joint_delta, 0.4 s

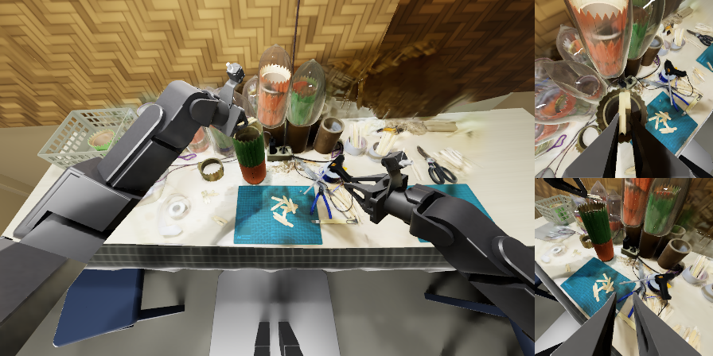R joints 13 46 18 -133 -37 -7 41, 416 -180 255, 70 48 -53, 57 -82 0, 23. L joints 37 -30 -40 107 47 7 -70, 591 90 295, 52 -46 -72, -66 -76 1, 16. Torso joints 40. Base. Camera 221 26 614, 51 0 -86, -1 -100 0

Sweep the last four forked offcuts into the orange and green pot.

R500500500500500500500501 L500489502502508496502484 B500500500
